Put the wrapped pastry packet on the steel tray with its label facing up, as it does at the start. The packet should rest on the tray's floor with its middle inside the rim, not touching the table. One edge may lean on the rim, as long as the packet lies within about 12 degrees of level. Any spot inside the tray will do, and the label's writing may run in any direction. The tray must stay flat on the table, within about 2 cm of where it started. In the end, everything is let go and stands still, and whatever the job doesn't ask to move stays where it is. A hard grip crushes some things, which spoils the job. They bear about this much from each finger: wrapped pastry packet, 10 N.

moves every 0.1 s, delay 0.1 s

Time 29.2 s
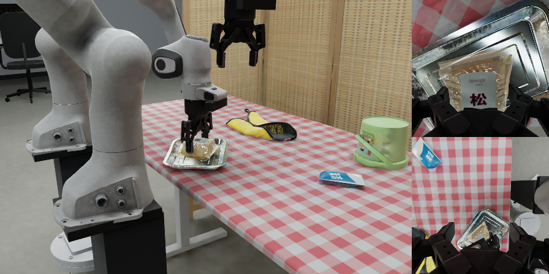C518 R520537501495600499413496450085e421449441 L492605540499600500451499413085e429452564

L499495501
L499490501
L499474502
L498458502
L496437502
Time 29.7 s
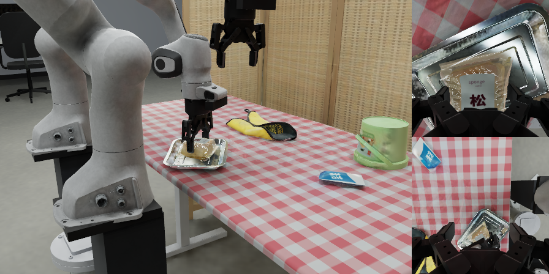C518 R520537501495600499413496450085e421449441 L493603540500600500452500412085e427451563

L494422503
L492436505
L490456506
L488479506500502502500
L486495506500502503500
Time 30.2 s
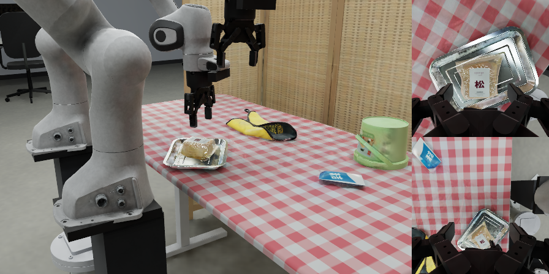C518 R520537501495600499413496450085e421449441 L496584539502600501454502411085e410444562

L486501505499502504500
L488501505499502504500
L492499504499502503500
L496497503
L498496501
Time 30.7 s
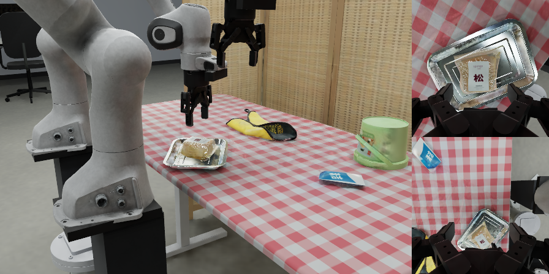C518 R520537501495600499413496450085e421449441 L492584540499600500453500412085e408443562

L499496500
L499497499
hold
hold
hold
